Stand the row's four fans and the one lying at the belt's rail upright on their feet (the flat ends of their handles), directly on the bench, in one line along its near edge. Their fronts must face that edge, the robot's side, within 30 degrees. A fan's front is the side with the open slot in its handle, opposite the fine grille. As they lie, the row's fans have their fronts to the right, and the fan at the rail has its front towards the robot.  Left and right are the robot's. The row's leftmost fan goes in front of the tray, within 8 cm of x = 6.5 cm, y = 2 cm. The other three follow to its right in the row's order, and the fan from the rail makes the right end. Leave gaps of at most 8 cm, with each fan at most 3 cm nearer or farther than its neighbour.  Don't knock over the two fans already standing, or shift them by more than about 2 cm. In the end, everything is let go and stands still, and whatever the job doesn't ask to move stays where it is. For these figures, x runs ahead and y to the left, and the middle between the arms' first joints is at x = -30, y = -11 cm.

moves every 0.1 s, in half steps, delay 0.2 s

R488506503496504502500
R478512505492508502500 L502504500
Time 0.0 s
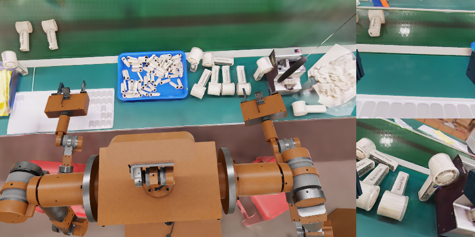C573 R583768366495535594594469517089e612766227 L387779375495535594600498507089e394776230

R447520515488516505500 L502504498
R425532522482524507500
R398536529475530513500
R384542532473534515500
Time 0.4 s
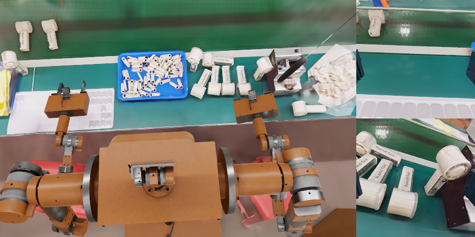C573 R576772368503543590596472510089e593772233 L387779375495535594600498507089e394776230

R376540534473534515500
R376544530471534514500
R376542532473532515500
R376544532473530513500e395448591
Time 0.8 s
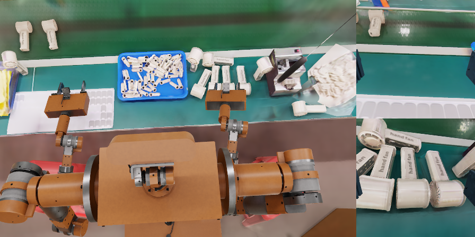C573 R553782374521562576597480489089e545770248 L387779375495535594600498507089e394776230

R392544530475528511500e443468599
R451518521488512503500e487492561 Le500500500
R455518520488512505500
R467532516486516503500
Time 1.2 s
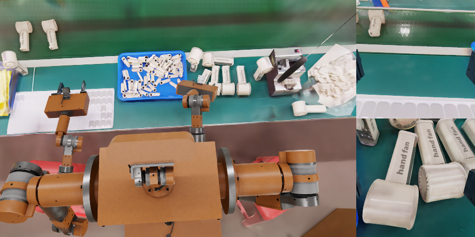C573 R530791380529576558595485472089e523760266 L387779375495535594600498507089e394776230

R477524517492510504500e515506555
R496514506496506502500e526516535
R506502504
hold
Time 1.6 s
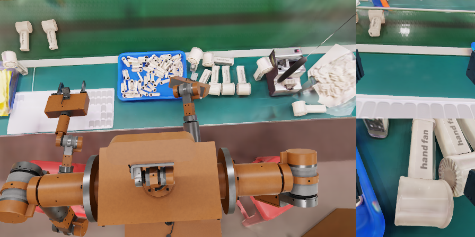C573 R524796383532582548592486464089e522759276 L387779375495535594600498507089e394776230

R502502498
R502504496
R502504496
hold
R502508502498500500486
R504514506500502500486
R511526515500502498480e541524526
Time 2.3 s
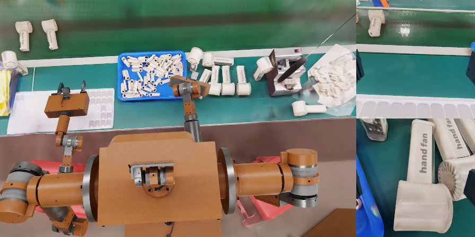C573 R525796384532581548592485464085e524760278 L387779375495535594600498507089e394776230

R515538521500500498484e552530535
R521534523500500498492
R513526515
R509518511
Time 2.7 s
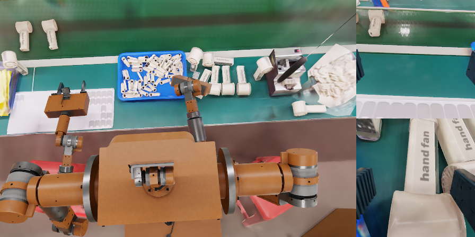C573 R527803387533581548592484464064e531764282 L387779375495535594600498507089e394776230

R508514506e527514515
R498506506504502508500e530516510
R495496510509502517500
R492494506509502519500
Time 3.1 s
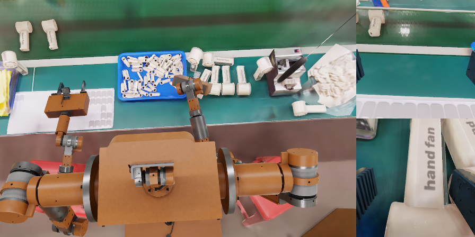C573 R528806389532582548592486463062e534766284 L387779375495535594600498507089e394776230

R492496504507504516500
R496498502503504510500
Re512504505
Re512504505
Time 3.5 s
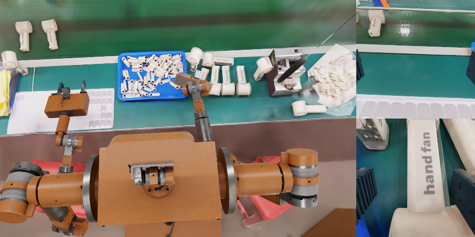C573 R526805391523582552592499461062e537767282 L387779375495535594600498507089e394776230

hold
hold
hold
R508498500500496498494
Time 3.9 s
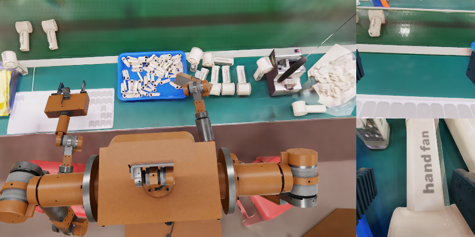C573 R526805391522582552592501461062e538768283 L387779375495535594600498507089e394776230

R514496503500494500494
R517510511500496500495
R517526519
R511526517
R507520514
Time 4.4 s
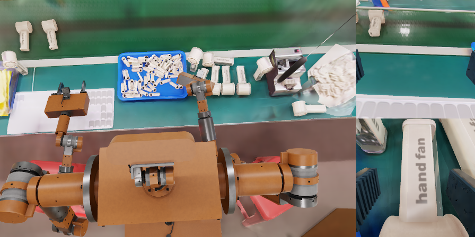C573 R528806392520582553593500464057e540769283 L387779375495535594600498507089e394776230

R505514510
R504510506
R502506504500500500471
R500502502500500500471
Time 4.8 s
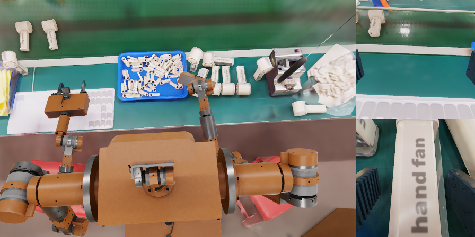C573 R530810395521582553593500464056e542769285 L387779375495535594600498507089e394776230

R500500500500500500481
R500500498500500500491
R500500500500500500492
R500500500500500500492
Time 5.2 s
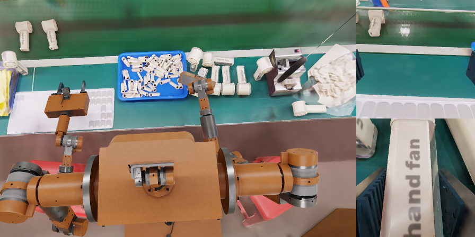C573 R530811396521582553593500464036e542769285 L387779375495535594600498507089e394776230

hold
R498488494
R497478488500500502490
R491456476498504506490
R488434463496506506490
R469420450489512515490
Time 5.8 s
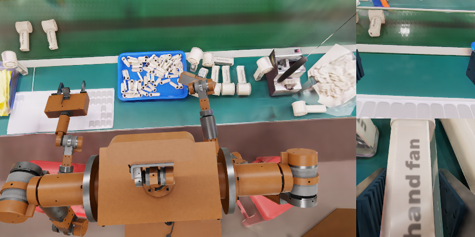C573 R530807393520583552593501463036e540769285 L387779375495535594600498507089e394776230

R455414442483518527490
R439430447476526537490e452462538
R429450450472532541490e461460548
R428470462472532541490
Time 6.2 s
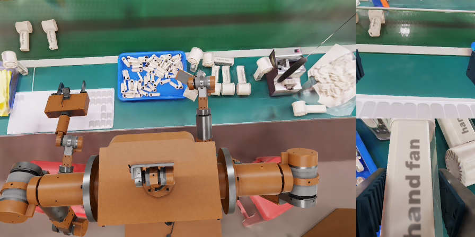C573 R522791381512591540587510452036e530763285 L387779375495535594600498507089e394776230

R426488468472532543490
R422494466470532544490e483476521
R420496464470532544490e493488518
R463500484485516521490e504498508 Le500500500
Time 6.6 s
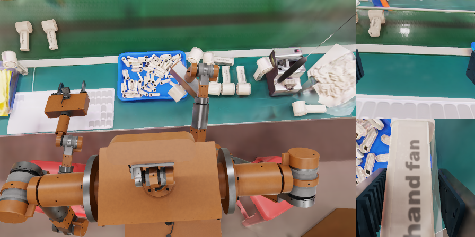C573 R506786372488598518566522428036e522754292 L387779375495535594600498507089e394776230

R451502479483516523490
R461502482485516519490e500500498 Le500500500
R488500493496504504490e522516507 Le500500500
R463504484487514517490
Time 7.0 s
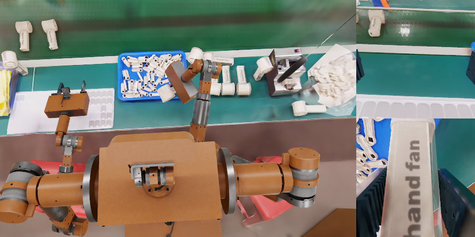C573 R494786367468595506549522415036e521753294 L387779375495535594600498507089e394776230

R461502482487514519490e500504492 Le500500500
R488500491496504504490e520516505 Le500500500
R457506480487514515490
R455506480489512517490e499504484 Le500500500
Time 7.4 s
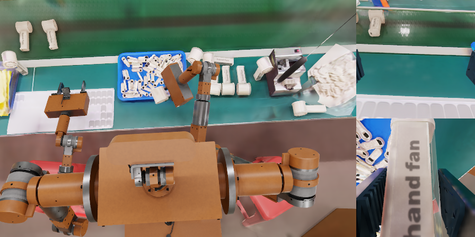C573 R488786364460591502540520411036e522754293 L387779375495535594600498507089e394776230

R438506467483516523490e495506472
R455506482487514515490e501506482 Le500500500
R487504489e514512499 Le500500500
R455508480489512515490
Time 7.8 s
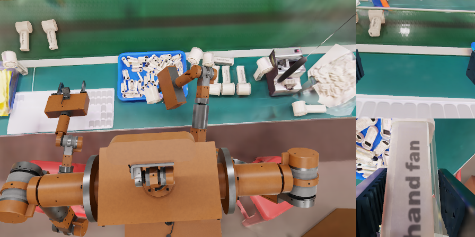C573 R477787359447585498527515405036e522755289 L387779375495535594600498507089e394776230

R455510480489512515490e501508476 Le500500500
R440514467485514517490e502510466
R428528468483522525490
R430542460479518527490
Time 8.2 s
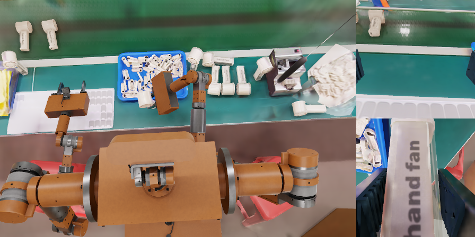C573 R468788356439579497519511402036e522757285 L387779375495535594600498507089e394776230

R461538478485512519490e519520473
R489530489491508510490e538530492
R502520498
R502506498
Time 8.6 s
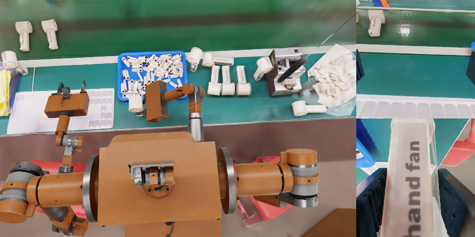C573 R456795350426567496506501400036e523759277 L387779375495535594600498507089e394776230

hold
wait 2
R492504500
R486508499
R484518497e522516507
